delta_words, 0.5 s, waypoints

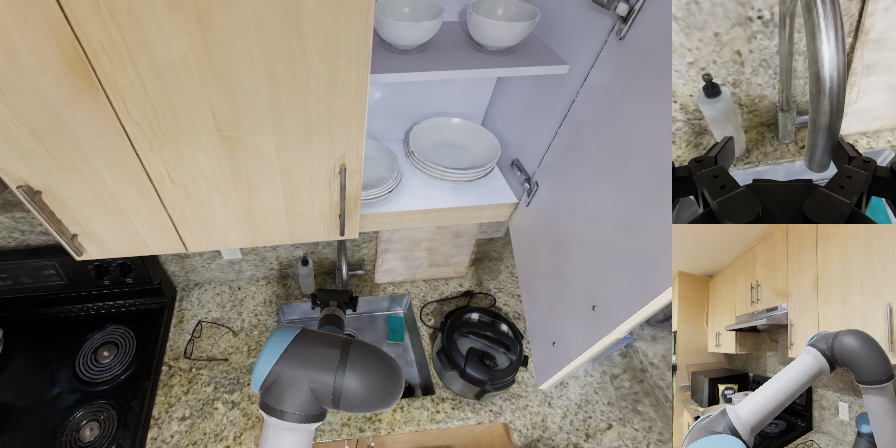R 0 1036 611, 6 53 85, 100 0 -7, 85. Camera 1432, 0 75 66, 100 0 0

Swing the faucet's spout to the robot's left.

R left 39 away 11 cw 6
